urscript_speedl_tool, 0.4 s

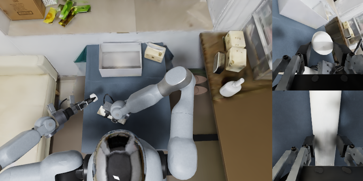R -121 1242 261, -14 99 7, 44 0 90, 40. L -246 1054 335, 69 38 62, 60 -78 -18, 47. Camera 1258, 1 94 34, 100 -1 0

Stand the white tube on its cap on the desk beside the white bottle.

speedl(in_tool([-0.002, -0.001, 0.000, 0.01, 0.00, 0.00]), a=5) # right
rq_move(255) # right
speedl(in_tool([0.000, 0.000, 0.000, 0.00, 0.00, 0.00]), a=5) # left
rq_move(252) # left
